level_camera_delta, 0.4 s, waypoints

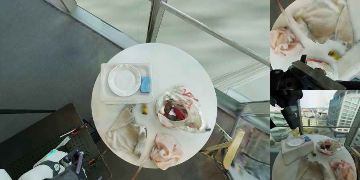R -148 448 -198, 24 97 -1, -57 15 80, 84. Camera 912, 0 99 17, 100 0 0

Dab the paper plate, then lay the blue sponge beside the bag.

R518514528502517501500
